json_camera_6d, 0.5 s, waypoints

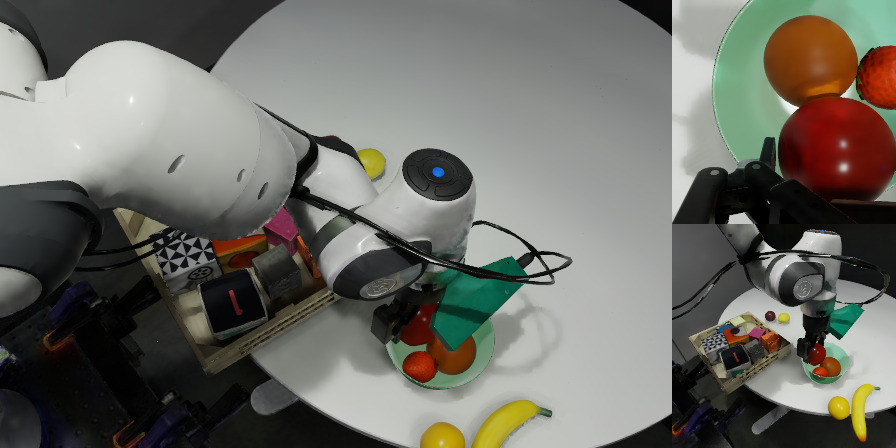R 111 131 967, 4 53 85, -75 58 -33, 86. Camera 986, 0 -49 -87
{"arm": {"position": [0.111, 0.131, 0.967], "rotation": [0.664, 0.620, -0.417, -0.747, 0.578, -0.330], "gripper": 0.086}}

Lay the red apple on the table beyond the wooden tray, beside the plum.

{"arm": {"position": [0.117, 0.133, 0.973], "rotation": [0.664, 0.620, -0.417, -0.747, 0.577, -0.330], "gripper": 0.080}}
